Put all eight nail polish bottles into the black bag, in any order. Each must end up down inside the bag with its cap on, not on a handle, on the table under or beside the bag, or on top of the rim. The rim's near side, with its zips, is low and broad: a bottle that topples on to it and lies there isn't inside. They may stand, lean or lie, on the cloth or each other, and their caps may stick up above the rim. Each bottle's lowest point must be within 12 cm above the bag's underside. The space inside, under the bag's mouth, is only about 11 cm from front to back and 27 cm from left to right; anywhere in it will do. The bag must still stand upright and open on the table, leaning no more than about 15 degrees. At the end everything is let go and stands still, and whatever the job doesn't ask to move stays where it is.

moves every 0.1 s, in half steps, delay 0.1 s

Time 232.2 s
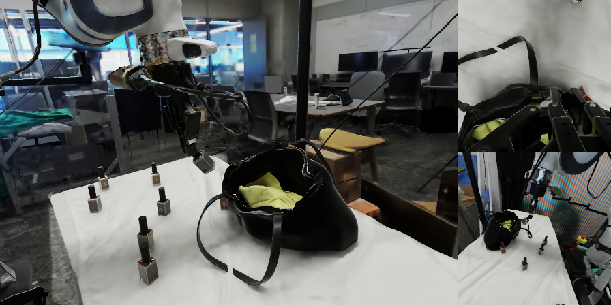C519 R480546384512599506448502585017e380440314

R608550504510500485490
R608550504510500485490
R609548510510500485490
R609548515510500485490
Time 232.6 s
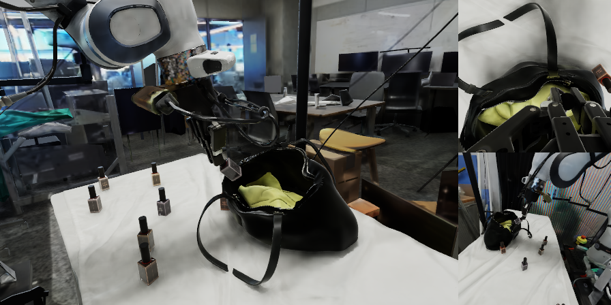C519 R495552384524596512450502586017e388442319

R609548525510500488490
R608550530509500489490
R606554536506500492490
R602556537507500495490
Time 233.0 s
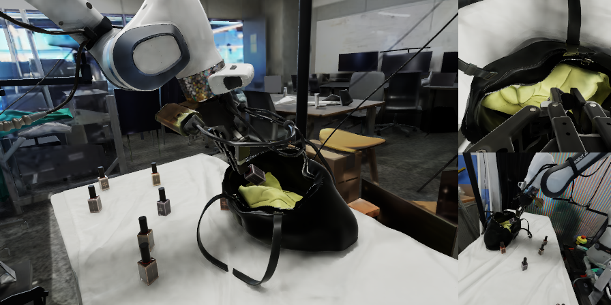C519 R506557386531594516451502587017e396445323

R581546531
R571548527
R559548523
R553546521
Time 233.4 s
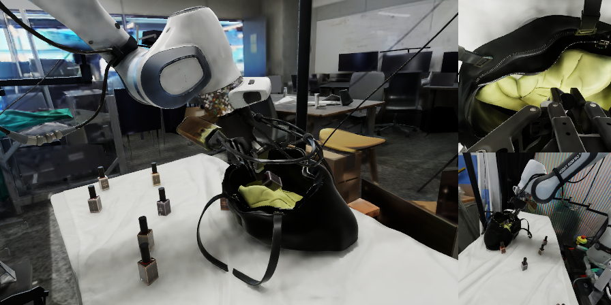C519 R517564391534592517451501587017e406451328

R549544520
R544540516
R538536513
R535532511
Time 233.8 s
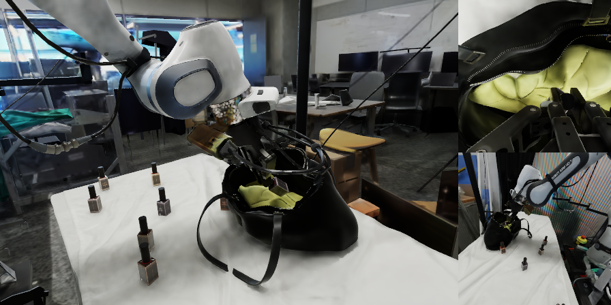C519 R521569393534592517451502587017e410454331

R531530510
R529528509
R529528509
R528526507
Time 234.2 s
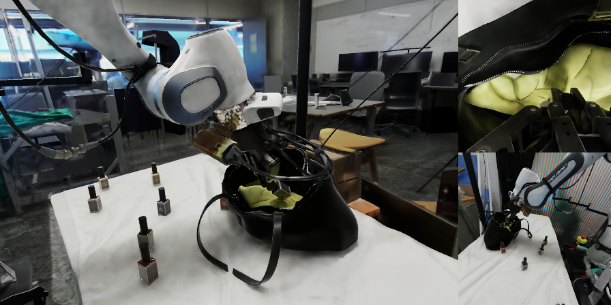C519 R522572394534592517451502587017e413456333

R525522505
R522518505
R519514503
R519512503
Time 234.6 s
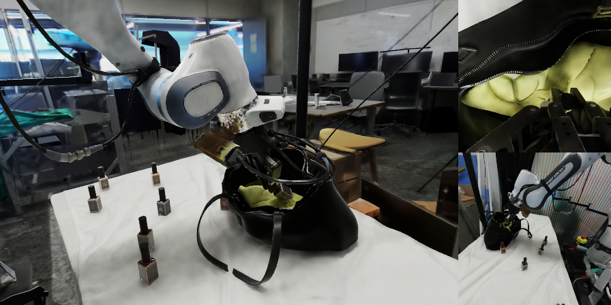C519 R523573395534592517451502587017e414457333

R517512501
R517512501
R514512501
R509510502
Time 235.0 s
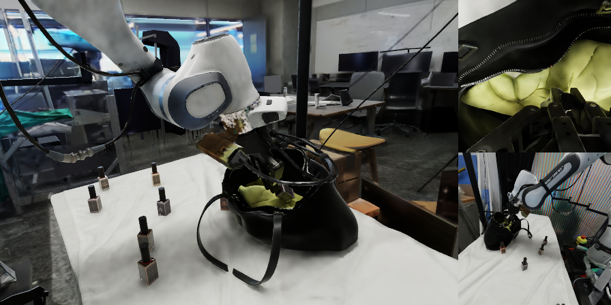C519 R524573395534592518451501587017e415458333

R505506504
hold
R497496503
R497496503
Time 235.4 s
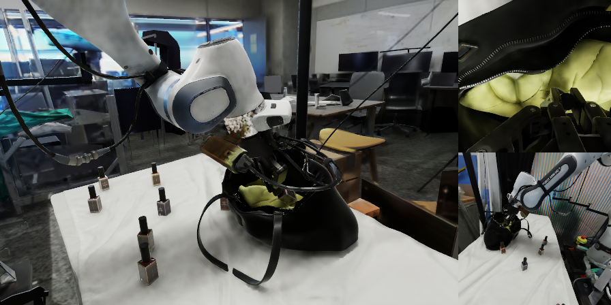C519 R526575395533593518451500587017e416459334

R499496502
R499496502
hold
hold
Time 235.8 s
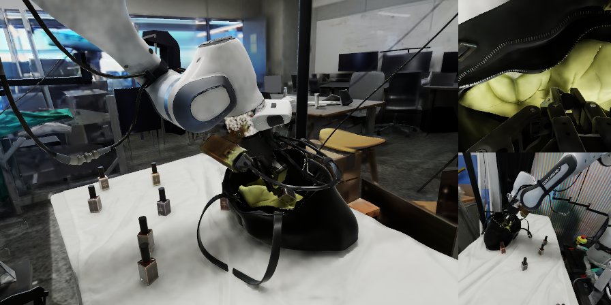C519 R526575395533593518451500587017e416459334

hold
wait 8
R498498499500500500520
R498498499500500500520
R498498499500500500520
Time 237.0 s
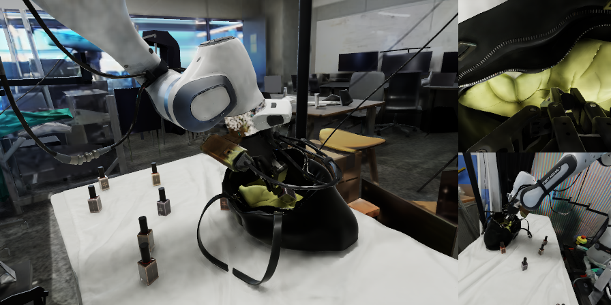C519 R526575395533593518451500587021e416459334

R495502496499500502512
R492506494
R492508494
R492508494
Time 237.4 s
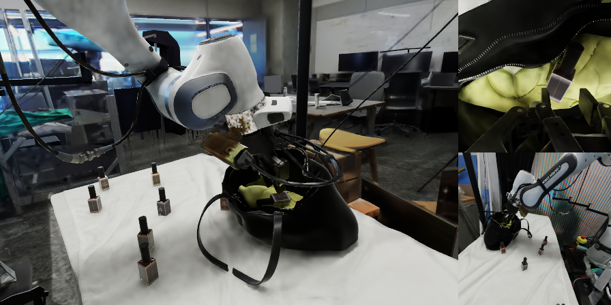C519 R527574396533592519451500587037e416459334

R495506493
R497504495
R498504496
R498502496
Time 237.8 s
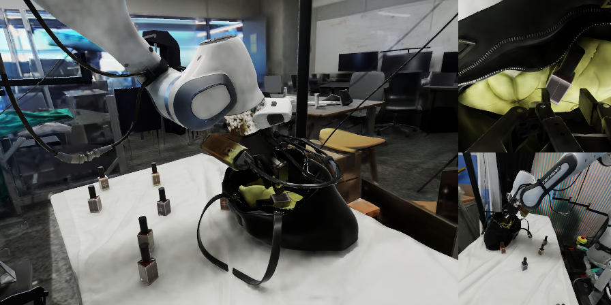C519 R526575395532593518451500587037e416459334

hold
R491474492
R483448489
R459416477
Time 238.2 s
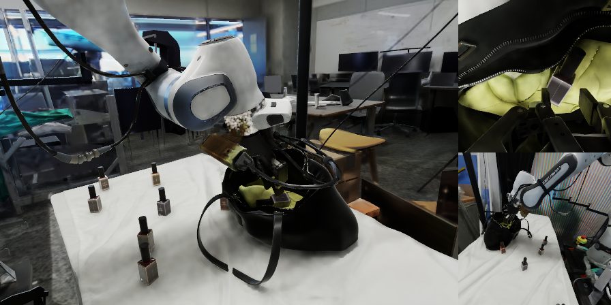C519 R526575395532593518451500587037e416459333

R438392465497500503500
R421402455494502511500
R412420450492502516500
R407452449488504521500
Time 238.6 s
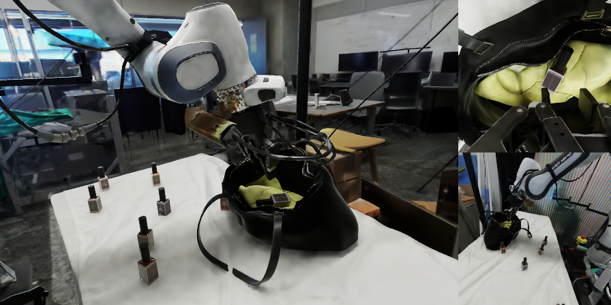C519 R519562391529594517451500587037e408452328

R409480450485504524500
R410502452485506527500
R415514453484506528500
R419518454484506528500
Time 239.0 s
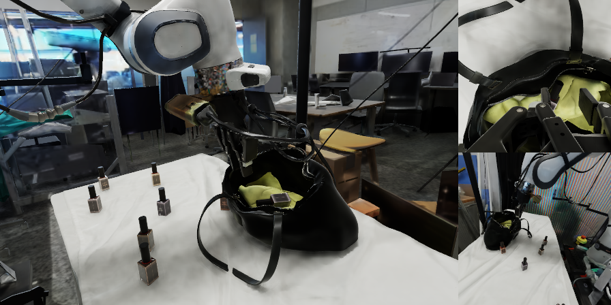C519 R505558383516598510451499587037e399447324

R421516455483508530500
R422514456483508530500
R424512457482508532500
R424512457482508532500
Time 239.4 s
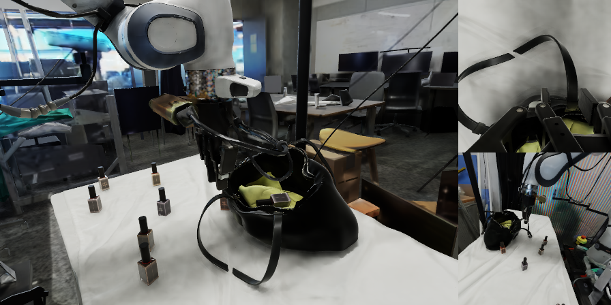C519 R492562376498600501452498588037e398446323

R426512457482510532500
R428510458483510530500
R429510460483510530500
R429512460483508527500
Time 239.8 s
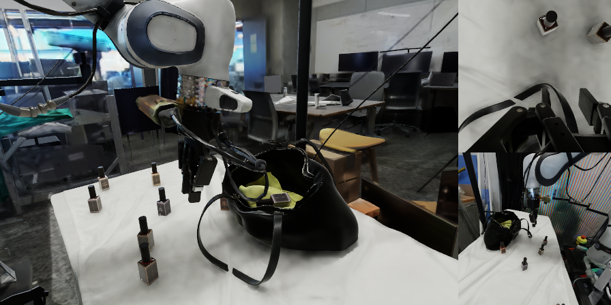C519 R479564369480598492454498589037e397446322

R431514461483508527500
R431522461484508526500
R437526463484510523500
R459524474487508515500
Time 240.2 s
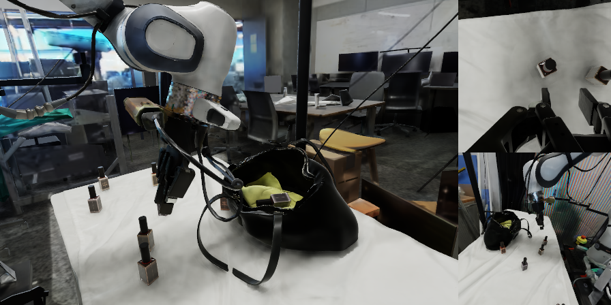C519 R466566362464592484456498590037e397446322

R470530480490508512500
R480534486492508509500
R483538489491508508500
R488536490492506506500
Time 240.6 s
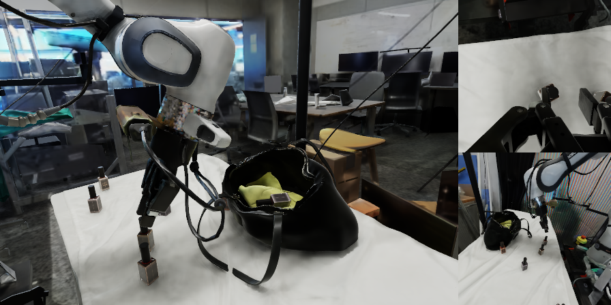C519 R459570358457588481457498590037e398446323

R497526495493506502500
R504524498494506501500
R509522502496506499500
R510524503497506497500
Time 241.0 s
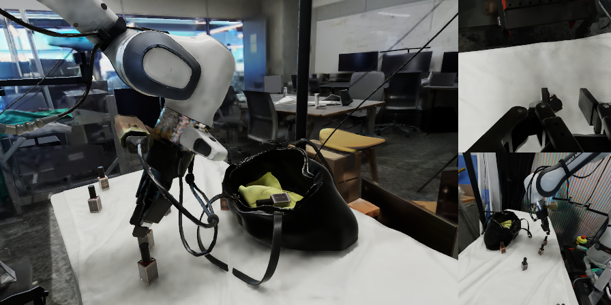C519 R457573356454586480457499590037e400447323

R510528503497506497500
R512530502498506496500
R513532503498506493500
R516526506498506493500
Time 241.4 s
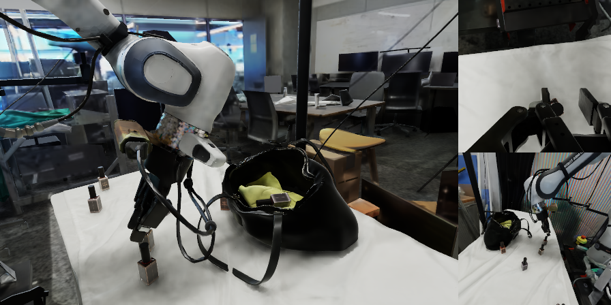C519 R455575356452585479457498591037e401447324

R518520507498504493500
R519516508498504493500
R519514508498504493500
R519514508498504493500
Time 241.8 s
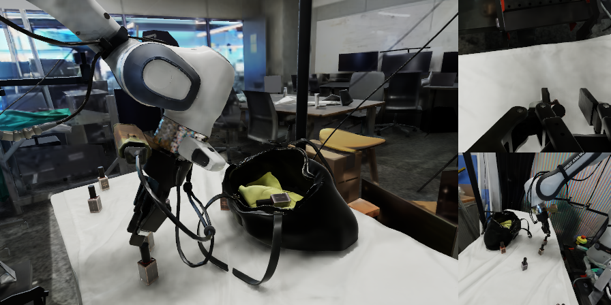C519 R455576356452585479458499591037e401448324

R519514508498504493500
R516512506499504494500
R512508505
R509504502
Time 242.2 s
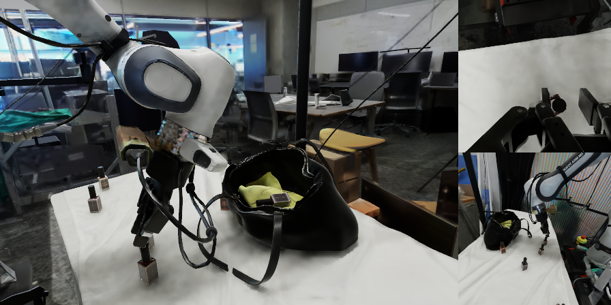C519 R457578356454586480459499591037e402448325

R506500502
R504498501
R503496500
hold
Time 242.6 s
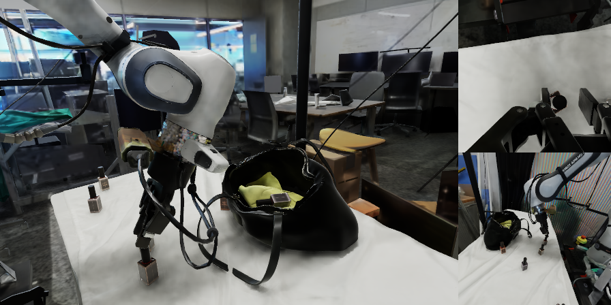C519 R457578357455587480460500592037e402448325

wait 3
R500512497
R500522497
R500528497
R501530498
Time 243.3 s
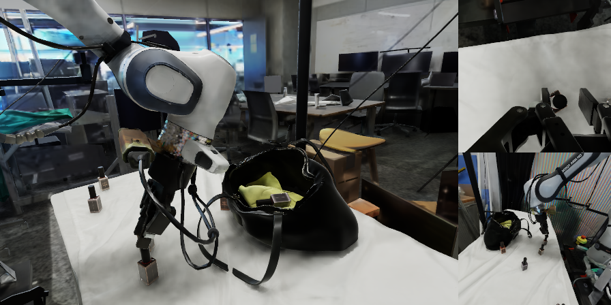C519 R457579357454587480460500592037e402448325

R503530500
R502526501
R502524501
R502524501
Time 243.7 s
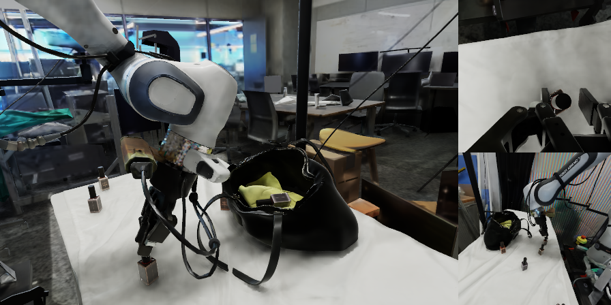C519 R457583357454586480460500592037e405450326

R502518501
R502512501
R499508502
R500504503
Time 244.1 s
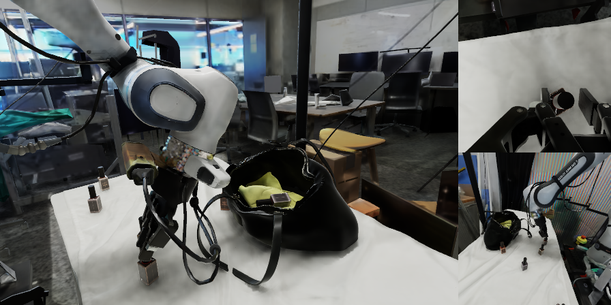C519 R458585356454586479460500592037e406450327

hold
hold
hold
hold
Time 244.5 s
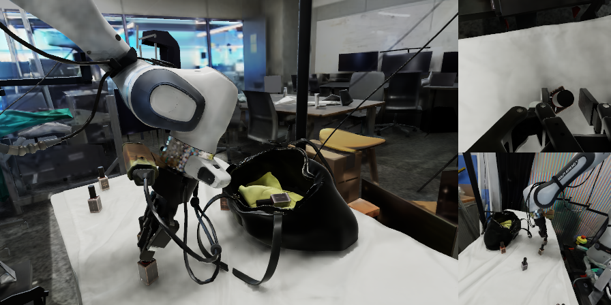C519 R458586357455587480460500592037e406451327

hold
R497502497500500500463
R497502497500500500463
R498500499500500500465
R498500499500500500475
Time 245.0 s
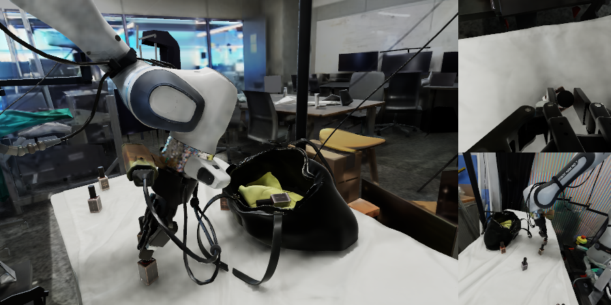C519 R458586357455587480460500592021e406450327

R498498499500500500482
R498498499500500500482
R498498499500500500482
R498498499
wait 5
R503472503
R507444504501500498490
R531408516506500487490
R552378528511500478490
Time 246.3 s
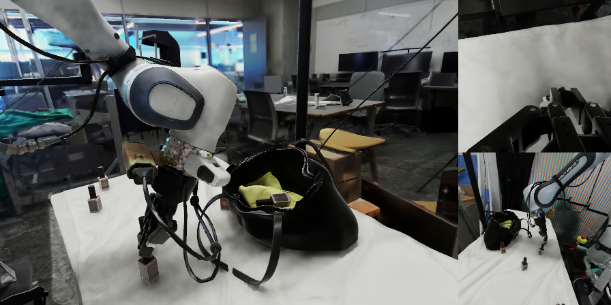C519 R458584357456587480460500592017e404450326

R573362537514500467490
R582358542515500460490
R588372542516500456490
R590388541516500453490
